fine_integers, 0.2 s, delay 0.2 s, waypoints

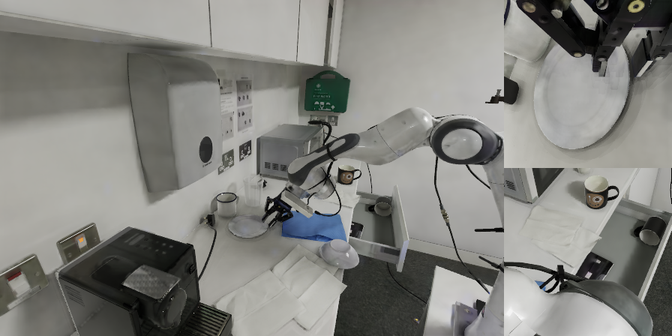R 733 93 27, 45 41 -80, -62 -50 -61, 32. Camera 226 789 591, 60 -71 -36, -76 -64 -1
73269,9252,2740,-22824,10687,-3227,3191

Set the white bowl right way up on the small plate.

69237,6136,8075,-23000,10738,-3457,3968
